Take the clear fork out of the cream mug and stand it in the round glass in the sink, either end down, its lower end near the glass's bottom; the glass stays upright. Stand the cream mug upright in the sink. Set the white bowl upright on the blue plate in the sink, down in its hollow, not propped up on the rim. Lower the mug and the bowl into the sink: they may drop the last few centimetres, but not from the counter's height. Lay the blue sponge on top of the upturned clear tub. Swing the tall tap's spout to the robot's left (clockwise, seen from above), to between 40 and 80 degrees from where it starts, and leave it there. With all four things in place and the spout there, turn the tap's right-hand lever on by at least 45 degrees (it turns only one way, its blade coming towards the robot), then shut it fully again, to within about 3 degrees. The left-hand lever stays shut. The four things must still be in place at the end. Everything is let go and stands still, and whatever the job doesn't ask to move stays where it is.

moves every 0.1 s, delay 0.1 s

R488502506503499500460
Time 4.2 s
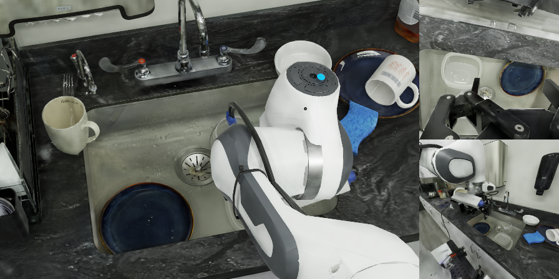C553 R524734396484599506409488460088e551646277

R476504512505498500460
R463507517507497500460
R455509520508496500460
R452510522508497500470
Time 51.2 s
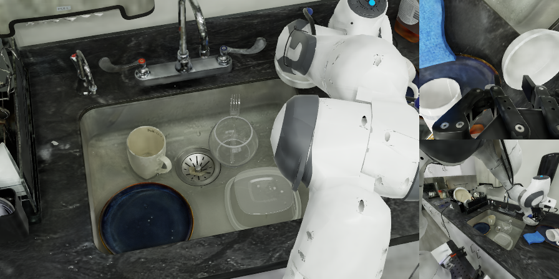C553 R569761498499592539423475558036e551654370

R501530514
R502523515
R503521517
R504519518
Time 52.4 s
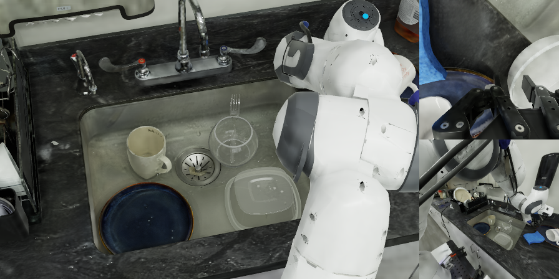C553 R569775503498593537423475559036e553662377

R504508511
R504505510
R503503509
R503502509
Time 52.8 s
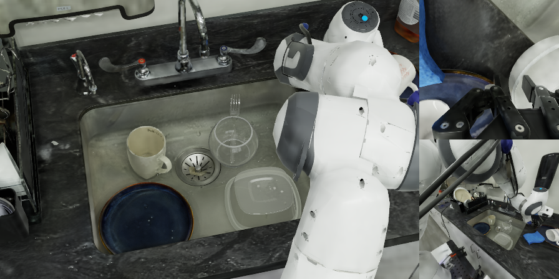C553 R569777503498593537423475559036e553664379

R502501508
R502502507
R502502504
R501501502
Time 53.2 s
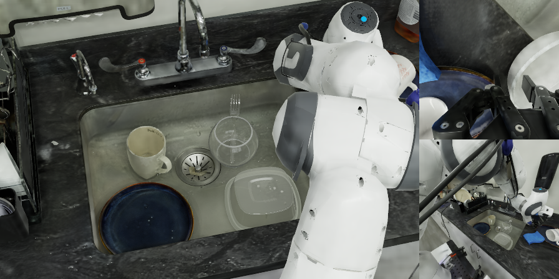C553 R569777505499592539423475558036e553665379

hold
hold
hold
hold
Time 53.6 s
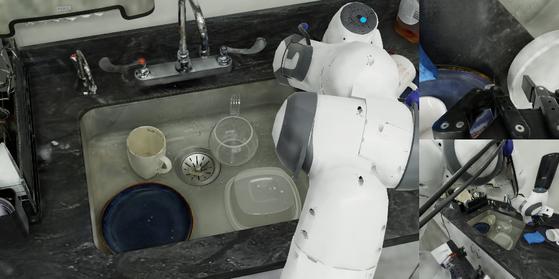C553 R569777506499592539422475558036e553665380

R500500499499500500464
R500499499499500500464
R500499499499500500468
R500499498499501500478
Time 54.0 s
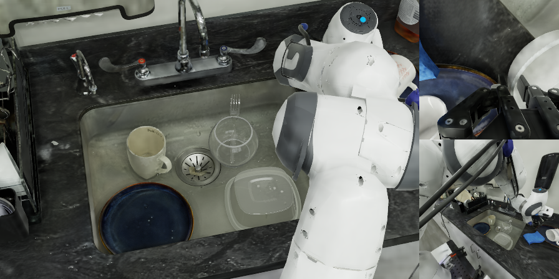C553 R570777506500592539422475557012e553665380

R500499498499501500488
R500499498499501500493
R500490488499500501493
R501481479499499501493
